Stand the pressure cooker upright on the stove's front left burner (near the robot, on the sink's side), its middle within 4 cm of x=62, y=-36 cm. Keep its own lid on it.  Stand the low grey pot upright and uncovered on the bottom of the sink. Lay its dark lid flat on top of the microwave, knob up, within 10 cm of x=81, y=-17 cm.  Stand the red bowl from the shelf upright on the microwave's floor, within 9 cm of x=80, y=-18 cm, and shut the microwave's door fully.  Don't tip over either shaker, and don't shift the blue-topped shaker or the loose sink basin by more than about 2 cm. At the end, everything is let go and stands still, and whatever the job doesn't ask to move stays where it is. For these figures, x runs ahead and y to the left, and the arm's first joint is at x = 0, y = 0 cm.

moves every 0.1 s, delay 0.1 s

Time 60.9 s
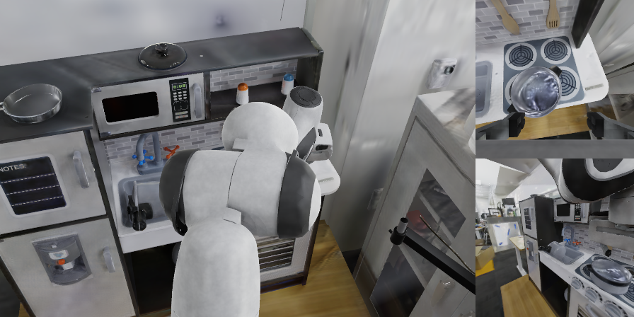C543 R537720471498597525599500510077e503620358

R506522528504500501500
R506520527505500501500
R506517526505499501500
R506515525505499501500
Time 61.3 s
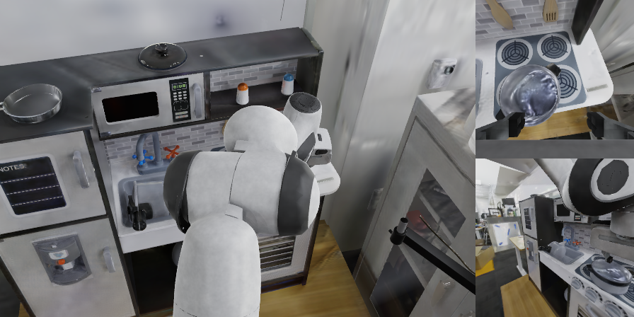C543 R538725473498597525600499510077e503623361

R506514524505499501500
R506514524505499502500
R506514523504500502500
R506511523504500502500
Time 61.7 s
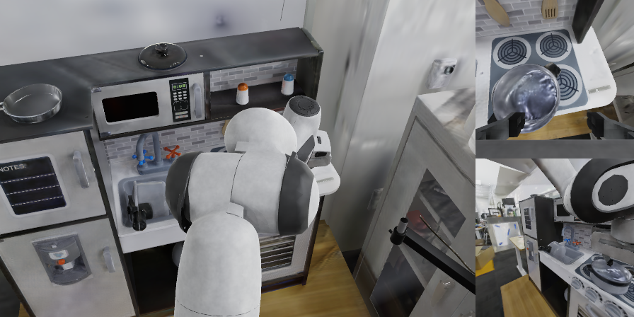C543 R538728474498597525599499510077e504625363

R505509522505500501500
R504507521505499501500
R504505520505499501500
R504505520504499502500
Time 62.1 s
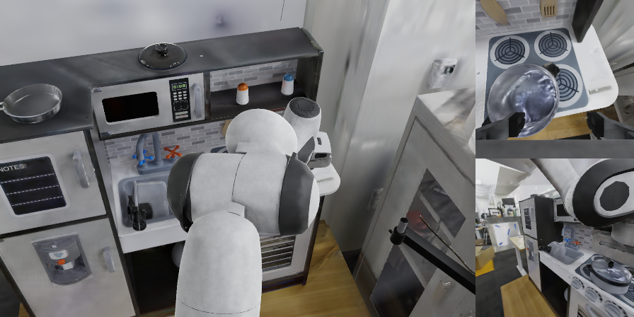C543 R538729474498597525599499510077e504627364

R504505520504500502500
R504504518504500501500
R504502515503500500500
R502499511
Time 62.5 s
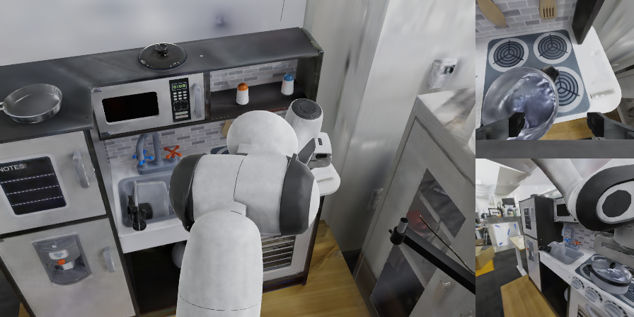C543 R539731477497596527599500510077e504629366

R501496507
R500495503
R499496499
R499498497
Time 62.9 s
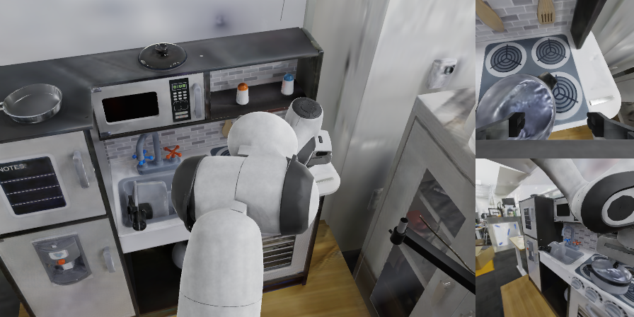C543 R539731480497596529599500510077e505631367

R499499496
R499499496
R499499496
R499499496
R499499496
R499499496
R499499496
R499499496
R499498497
R499498497
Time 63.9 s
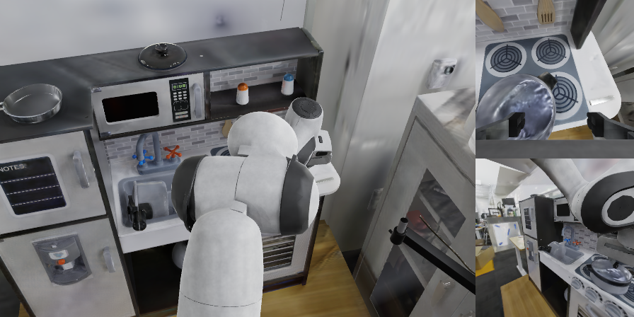C543 R539731480497596528599500510077e505631367

R499497498
R499498498
hold
hold
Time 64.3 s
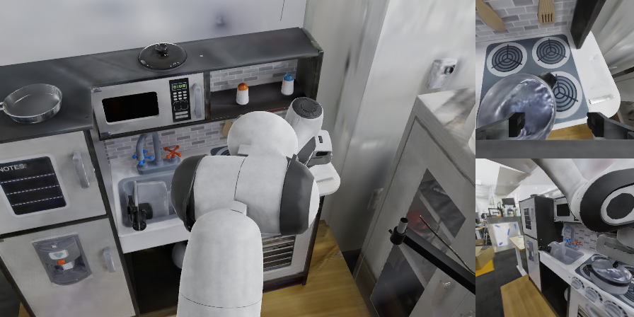C543 R539730479497596528600500510077e505630367

hold
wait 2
R499515505500499500494
R498529509500499500494
R499538512500500500489
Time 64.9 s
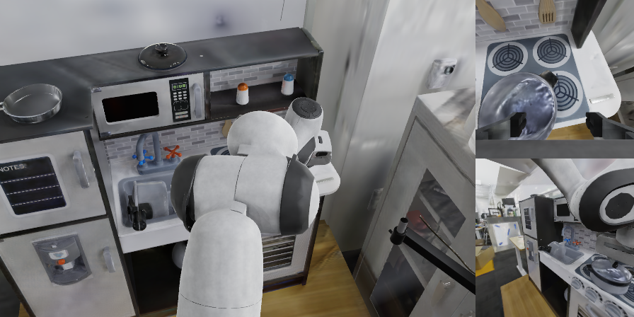C543 R539731479497596528599500511070e505630367

R501534512501501500489
R505525514502501499489
R506514515503501499489
R507506515503501499489
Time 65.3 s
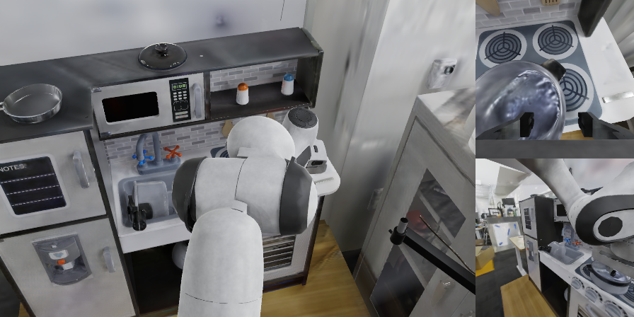C543 R537739478496597526599501511050e505633369

R506504515503501500489
R506504514503501500489
R506506512503501500489
R504506509502500499489
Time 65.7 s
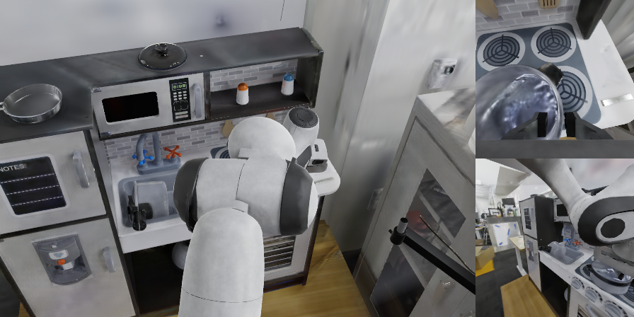C543 R538739480496596527599501510022e505635369

R502505506501500499489
R500502503500500500489
R508484506500500500495
R518467509500500500494
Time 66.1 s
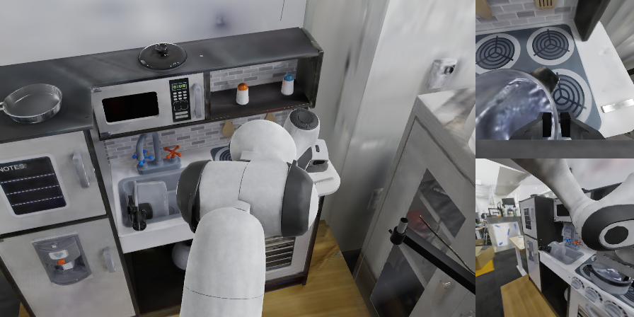C543 R539740483497596529599500510005e506637371

R530468514499500500495
R539475516498499500495
R541486516498499500495
R536497515497499499504
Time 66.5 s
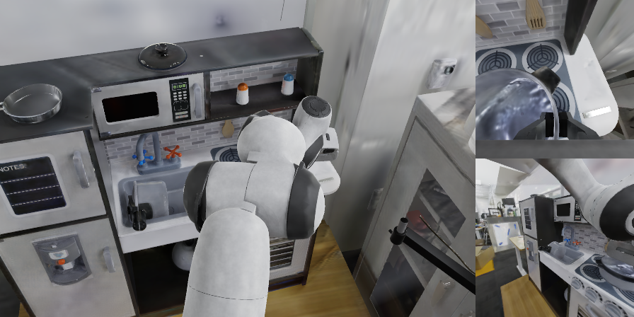C543 R548732488496595531600501510005e509639371

R526508513497499499500
R517513511497499498500
R512514509498499498500
R509511506498499498500
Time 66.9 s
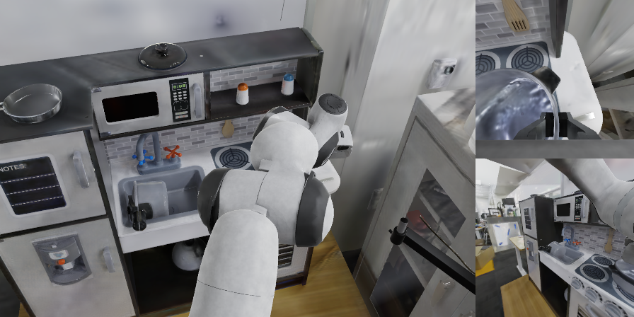C543 R555735491496595531600501510005e513645373

R508506504
R508502503
R508500502
R507500502
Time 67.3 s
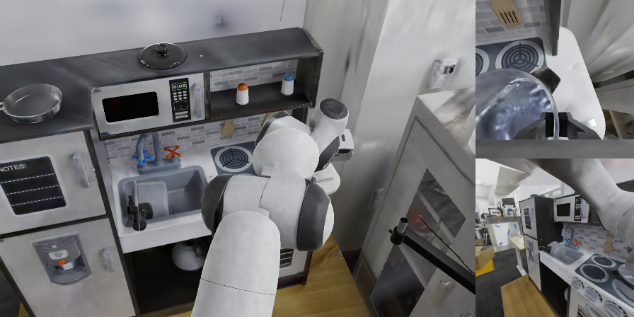C543 R557739493496595531600501510005e515651375

R507501502497499499500
R505500501497499499500
R503498500497499499500
R502497499
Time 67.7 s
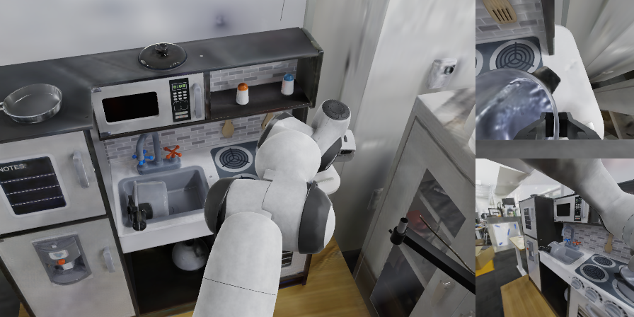C543 R559740494496595531600501510005e515653376

R501497498497499499500
R501497497497499499500
R501496497497499499500
R501496497
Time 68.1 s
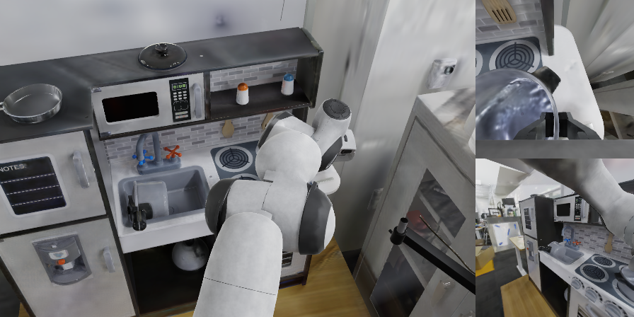C543 R559740494496595530599501510005e516654376

R502496498
R502497498
R501498499
hold
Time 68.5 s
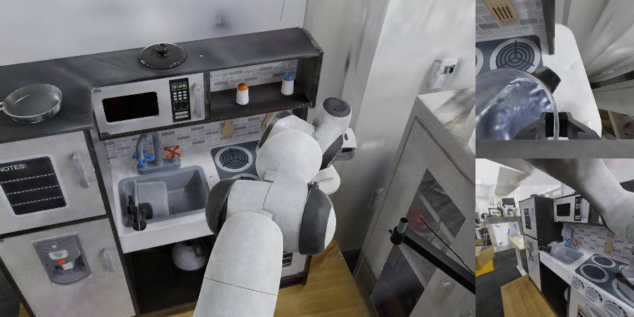C543 R559740494496596529599500512005e516654376

hold
hold
hold
hold
